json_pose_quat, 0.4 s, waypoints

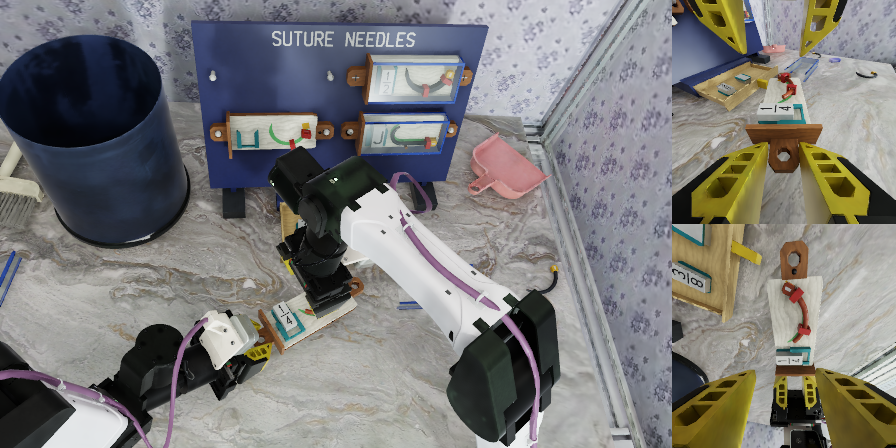R 318 -44 126, -5 13 -99, -88 -48 -2, 57. L 261 24 56, 49 -80 -34, -85 -52 1, 28. Camera -1 2 841, 51 -11 -85, -4 -99 11
{"right": {"position": [0.318, -0.044, 0.126], "rotation": [0.046, -0.858, 0.509, 0.054], "gripper": 0.057}, "left": {"position": [0.261, 0.024, 0.056], "rotation": [0.284, 0.716, -0.399, 0.498], "gripper": 0.028}}

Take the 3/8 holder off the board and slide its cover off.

{"right": {"position": [0.304, -0.015, 0.112], "rotation": [0.049, -0.869, 0.484, 0.091], "gripper": 0.056}, "left": {"rotation": [0.284, 0.716, -0.399, 0.497], "gripper": 0.014}}
